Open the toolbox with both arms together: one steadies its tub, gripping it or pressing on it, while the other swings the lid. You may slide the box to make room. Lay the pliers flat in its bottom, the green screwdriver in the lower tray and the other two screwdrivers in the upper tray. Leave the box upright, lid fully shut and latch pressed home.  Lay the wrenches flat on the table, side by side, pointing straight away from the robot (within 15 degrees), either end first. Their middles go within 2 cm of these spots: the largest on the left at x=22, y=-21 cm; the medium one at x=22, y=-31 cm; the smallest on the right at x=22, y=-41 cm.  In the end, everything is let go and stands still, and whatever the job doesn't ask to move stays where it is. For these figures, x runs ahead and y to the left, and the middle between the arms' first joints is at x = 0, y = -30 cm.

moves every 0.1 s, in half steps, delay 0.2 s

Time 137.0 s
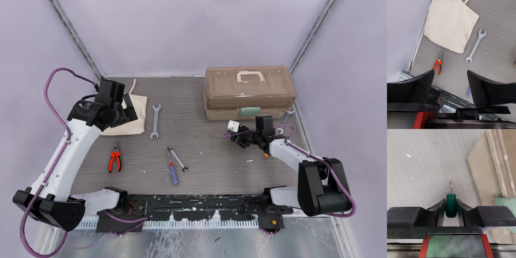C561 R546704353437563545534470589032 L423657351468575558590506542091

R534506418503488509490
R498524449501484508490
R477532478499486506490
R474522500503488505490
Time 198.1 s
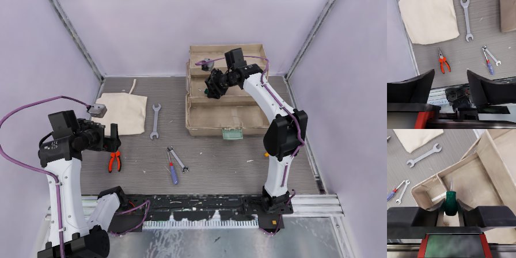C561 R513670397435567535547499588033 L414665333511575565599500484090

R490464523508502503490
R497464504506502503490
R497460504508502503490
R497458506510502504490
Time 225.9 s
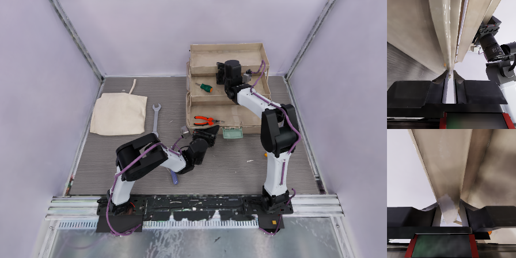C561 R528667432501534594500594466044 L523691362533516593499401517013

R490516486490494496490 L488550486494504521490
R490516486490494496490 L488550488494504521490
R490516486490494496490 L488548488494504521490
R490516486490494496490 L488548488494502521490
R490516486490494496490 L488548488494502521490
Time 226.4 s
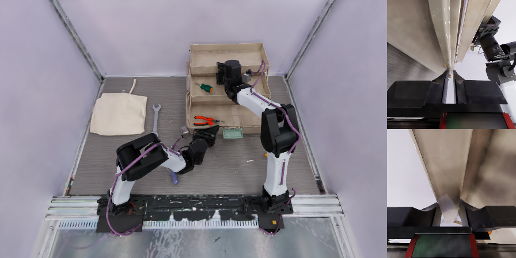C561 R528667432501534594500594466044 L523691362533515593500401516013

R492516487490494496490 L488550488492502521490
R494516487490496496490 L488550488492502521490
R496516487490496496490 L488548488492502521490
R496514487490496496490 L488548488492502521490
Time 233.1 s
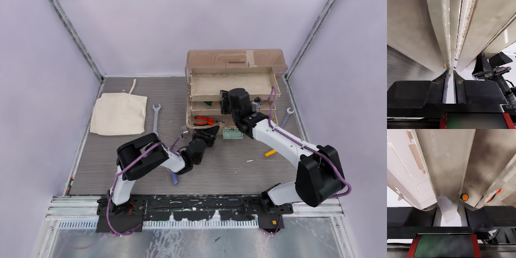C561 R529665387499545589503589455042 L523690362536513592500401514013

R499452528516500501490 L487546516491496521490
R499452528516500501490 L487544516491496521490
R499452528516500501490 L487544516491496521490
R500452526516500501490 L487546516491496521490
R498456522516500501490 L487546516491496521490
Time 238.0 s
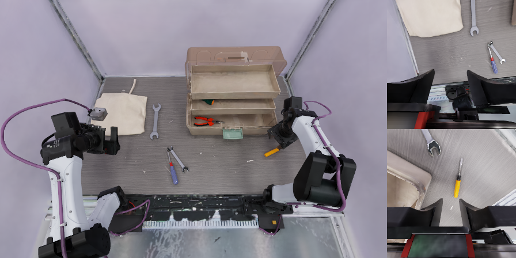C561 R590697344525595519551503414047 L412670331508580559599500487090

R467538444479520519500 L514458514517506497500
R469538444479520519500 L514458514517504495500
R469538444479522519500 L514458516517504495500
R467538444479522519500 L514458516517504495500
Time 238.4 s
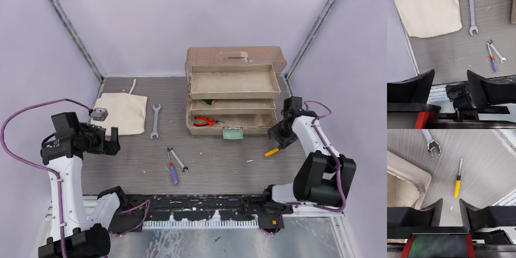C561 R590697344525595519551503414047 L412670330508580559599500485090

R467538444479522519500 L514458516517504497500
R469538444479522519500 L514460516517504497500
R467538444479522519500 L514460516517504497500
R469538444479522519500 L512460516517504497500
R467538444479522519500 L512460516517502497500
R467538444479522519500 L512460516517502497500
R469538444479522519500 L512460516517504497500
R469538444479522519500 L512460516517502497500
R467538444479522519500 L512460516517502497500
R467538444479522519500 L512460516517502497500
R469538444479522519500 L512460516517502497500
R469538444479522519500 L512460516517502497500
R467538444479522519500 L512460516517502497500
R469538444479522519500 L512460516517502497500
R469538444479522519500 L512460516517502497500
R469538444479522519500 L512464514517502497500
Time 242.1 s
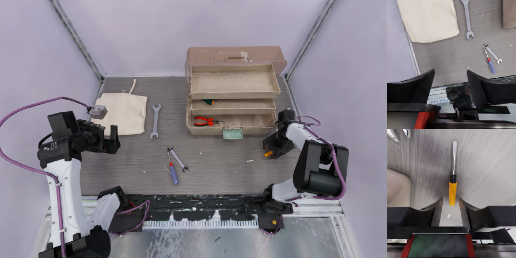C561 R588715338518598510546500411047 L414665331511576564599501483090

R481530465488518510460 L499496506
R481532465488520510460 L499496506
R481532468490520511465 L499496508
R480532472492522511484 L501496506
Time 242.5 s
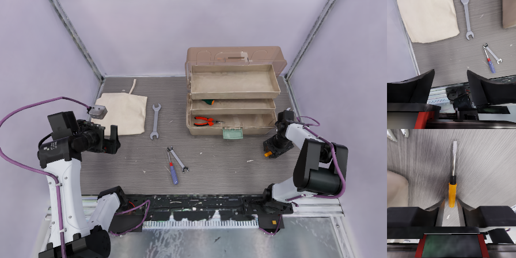C561 R588716338519598509547499412027 L414665332511576564598501483090

R480532472492522511484 L501496506
R480532472492522511484 L499496506
R480532472492522511490 L499496508
R480532472492522511490 L499496508
R480532472492522511490 L501496506
R480532472492522511490 L499496506
R480532472492522511490 L499496506
R480532472492522511490 L499496508
R480532472492522511490 L499496506
R480532472492522511490 L499496508
R480532472492522511490 L499496506
R480532472492522511490 L499496506
R480532472492522511490 L499496506
R480532472492522511490 L499496506
R480532472492522511490 L499496506
R480532472492522511490 L499496506
R480532472492522511490 L499496508
R480532472492522511490 L501496506
R480532472492522511490 L501496506
R480532472492522511490 L499496506
R480532472492522511490 L499496506
R480532472492522511490 L499496508
R480532472492522511490 L499496506
R480532472492522511490 L499496506
R480532472492522511490 L499496506
R480532472492522511490 L501496506
R480532472492522511490 L499496506
R475482480497516508490 L499496506
R472432487499512506490 L499496508
R464394496505516505490 L499496506
R461366504510520504490 L499496506
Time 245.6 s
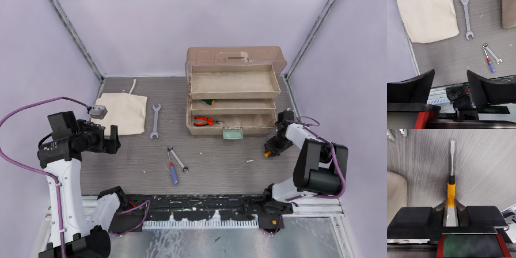C561 R588715338519598509547499412017 L414665332511576564598501483090

R453364504511526506490 L499496506
R448374496509532510490 L499496506
R448378498508536511490 L499496508
R451374502510538514490 L499496506
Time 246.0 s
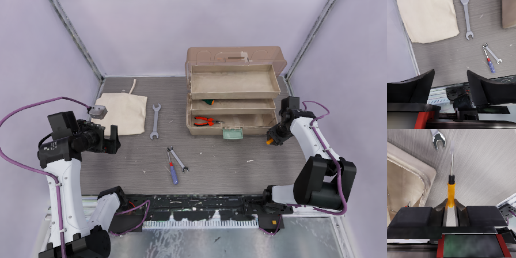C561 R585693346520595523549511413017 L414665332511576564598501483090

R454378509510538516490 L499496506
R455384515508538515490 L499496506
R452390519507536519490 L499496508
R450396522507536521490 L499496506
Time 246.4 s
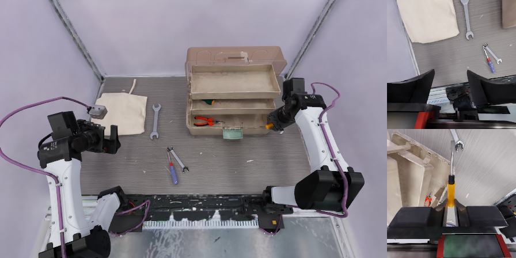C561 R578670353519591536543525413017 L414665332511576564598501483090

R440406533507536530490 L499496506
R430412543508538536490 L499496506
R421442574509538542490 L499496506
R413470601509538546490 L497496506
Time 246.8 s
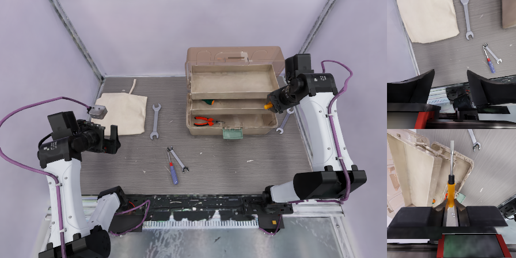C561 R571648363516586548535540416017 L414665332511576564598501483090

R414508607502538547490 L499496508
R413528609500536549490 L499496506
R431530590499532542490 L499496506
R445518574502528537490 L499496506
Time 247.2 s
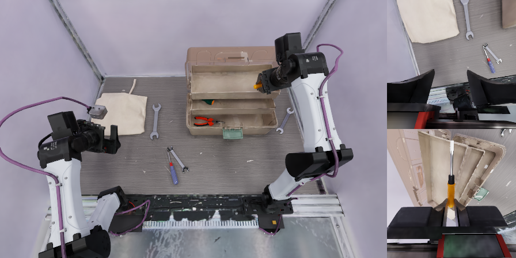C561 R560641379509584554521551417017 L414665332511576564598501483090

R462506544503524529490 L499496506
R472500522502520525490 L499496506
R479502507499516520490 L499496508
R479506503497514520490 L499496506
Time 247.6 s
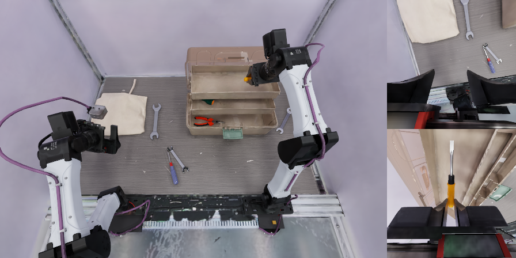C561 R554644390505583555511555417017 L414665332511576564598501483090

R482506501495514517490 L499496506
R482506501495514517490 L499496506
R482506499495514517490 L499496506
R482512499493514517490 L499496506
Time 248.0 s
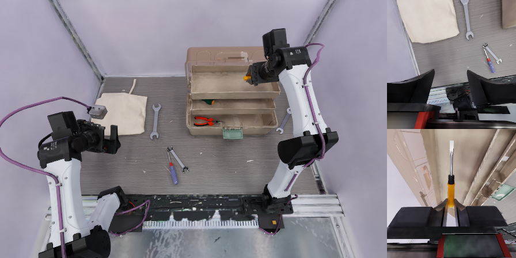C561 R554643391505583556509556417017 L414665332511576564598501483090

R482514499493512517490 L499496506
R482514497493512517490 L499496506
R482514497493512515490 L501496506
R482514497493512515490 L499496506
R482514499493512515490 L499496506
R482514497493512515490 L499496506
R482514497493512515490 L499496506
R482514497493512515490 L499496506
R482514497493512515490 L499496506
R482514497493512515490 L499496506
R484514497493512515490 L499496506
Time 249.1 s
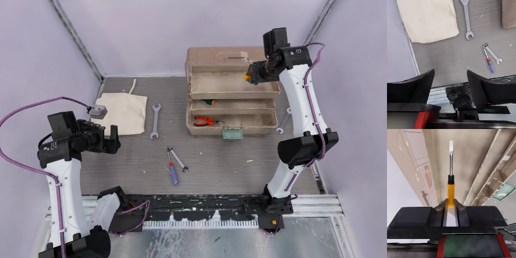C561 R554642391504582557508556418017 L414665332511576564598501483090

R490516498492512513490 L499496506
R496514499492510509490 L499496506
R498516500493508507490 L501496506
R500514498493508505490 L499496506
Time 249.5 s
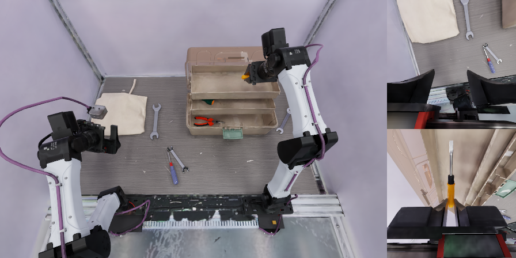C561 R552642391502582557505556418017 L414665332511576564598501483090

R500512498495508505490 L499496506
R500512498495508505490 L499496506
R500512498495508505490 L501496506
R505546505489510504490 L501496506
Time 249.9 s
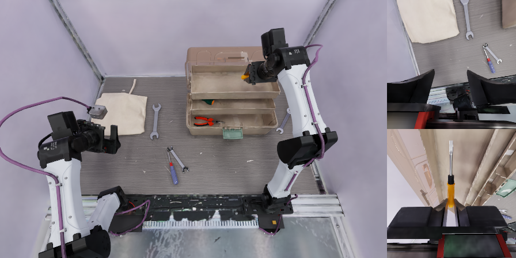C561 R552643391502583556504556417017 L414665332511576564598501483090

R512580514483512505490 L499496506
R516594525483514505490 L497496506
R520584536489516508490 L499496506
R518562541497516508490 L499496506
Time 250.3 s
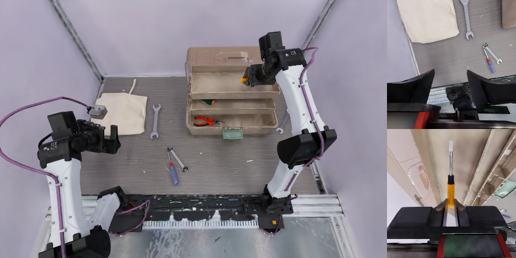C561 R551649391502585552503552415017 L414665332511576564598501483090

R518548537499516508490 L499496506
R515538533499514506490 L499496506
R514536529499512506490 L499496506
R514542527497510504490 L499496506
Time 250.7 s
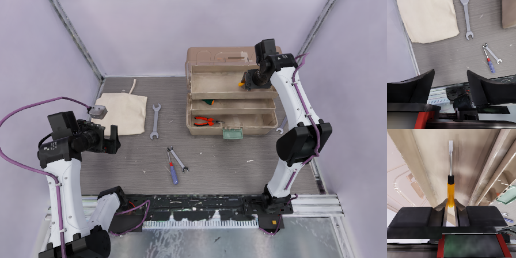C561 R552658395503587549501549413017 L414665332511576564598501483090

R514546525497510504490 L499496506
R515536519497510504490 L499496506
R514526512497510504490 L499496506
R515516509497510504514 L499496506
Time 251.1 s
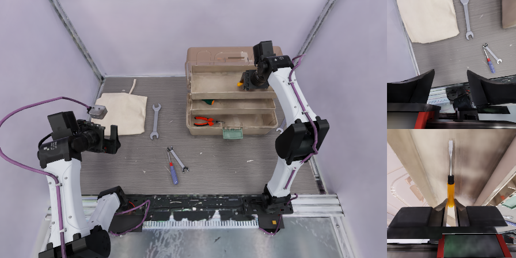C561 R552662398503587550500550413017 L414665332511576564598501483090

R515516505495510503511 L499496506
R516516503495510503510 L499496506
R516518503495510503500 L499496506
R516516503495510503500 L499496506
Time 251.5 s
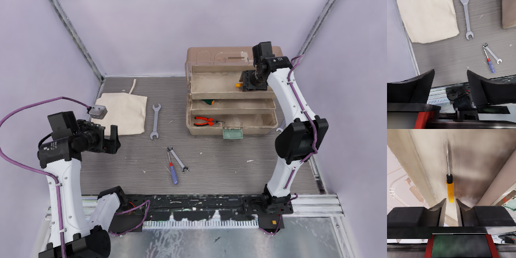C561 R552662399503586551500551414028 L414665332511576564598501483090

R516518501495510503500 L499496506
R516518501493510503500 L499496506
R516518501493510503500 L499496506
R512472476497510504500 L501496506
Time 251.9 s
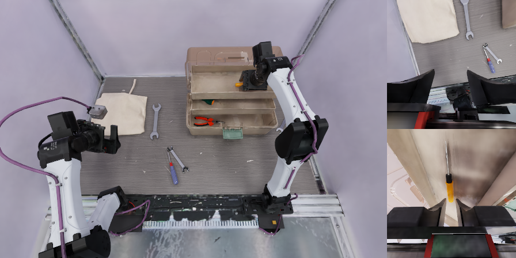C561 R552662400502586551500551414028 L414665332511576564598501483090

R510424453501508504500 L499496506
R507396430502508502500 L499496506
R506372416504508501500 L499496506
R488408391494494497500 L499496506
R468460371483478491500 L499496506
R435518362477456482500 L499496506
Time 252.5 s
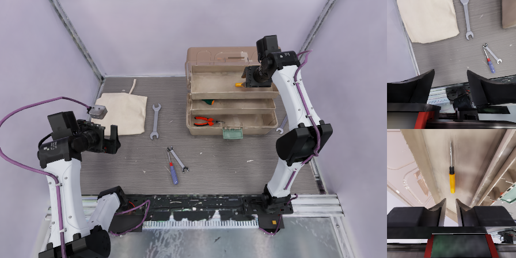C561 R552651395502585553500553415028 L414665332511576564598500483090

R415552364476440476500 L499496506
R403568364476430472500 L499496506
R406564369479426468500 L499496506
R412560372485426469500 L499496506
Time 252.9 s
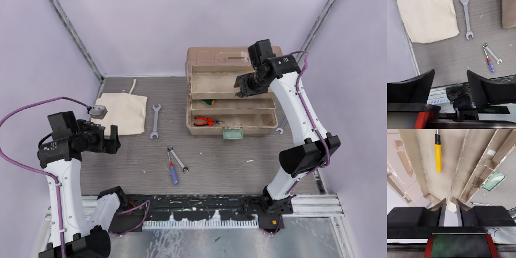C561 R539650377496588547525547415028 L414665332511576564598500483090

R415558375487426467500 L499496506
R418576379487428466524 L499496506
R419588389487428466524 L501496506
R422596396489430468517 L501496506
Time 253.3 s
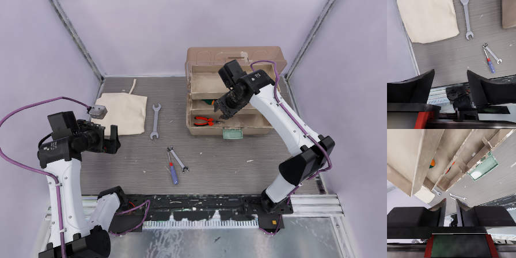C561 R520661357490593535564533431031 L414665332511576564598500483090

R422598404493432470500 L499496506
R419604412495434471500 L499496506
R417608413496434473500 L499496506
R412606417500434474500 L499496506
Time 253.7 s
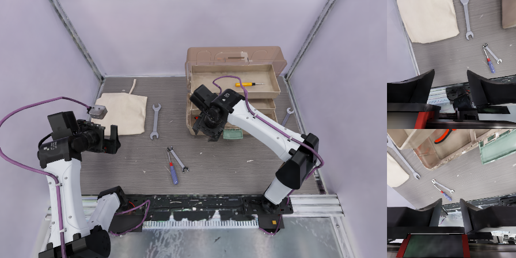C561 R505673338490596526590520462051 L414665332511576564598500483090

R410604418502434476500 L497496506
R412598421502436478500 L497496506
R415594425504438478500 L499496506
R430572444505450485500 L501496506
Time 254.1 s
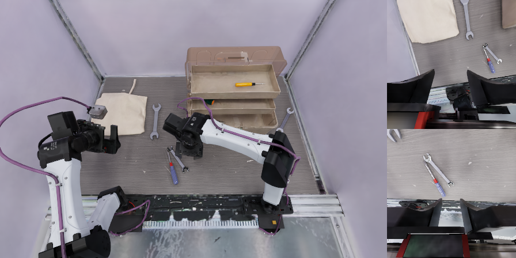C561 R488689322492598520600509499051 L414665332511576564598500483090

R442550460506460489500 L501496506
R470524485505478493500 L499496506
R489506504505492495500 L497496506
R502498512505502497500 L499496506
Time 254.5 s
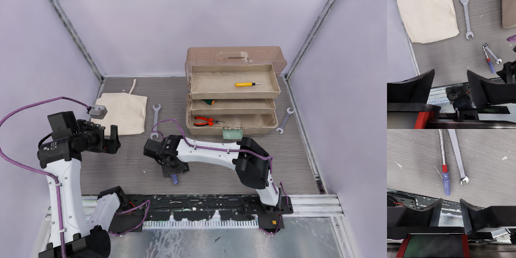C561 R477702310494598517596501529051 L414665332511576564598501483090

R508498513505506497500 L499496506
R508498513505506497500 L499496506
R508498513505506495500 L499496506
R510498512505506495500 L499496506
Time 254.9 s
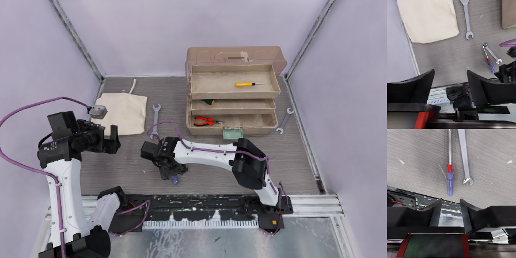C561 R475703309493598517595501533051 L414665332511576564598501483090

R510498512503506494500 L499496506
R510498512503508494500 L499496506
R510498512503508494500 L499496506
R510498512503508494500 L499496506
R510500512503508494500 L499498506
R510500512503508494500 L499496506
R511500508503506494500 L499496506
R511502506501506494500 L499498506
R511502506501506494500 L499496506
